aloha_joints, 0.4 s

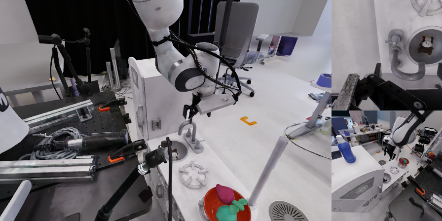R joints -14 61 17 -98 -15 164 -84, 661 61 229, 14 17 -98, -99 -1 -14, 88. Camera 301 -487 701, 29 78 -55, 94 -34 0
[-0.250, 1.070, 0.294, -1.704, -0.261, 2.856, -1.470, 1.00]

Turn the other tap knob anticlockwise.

[-0.250, 1.076, 0.295, -1.699, -0.261, 2.860, -1.472, 1.00]
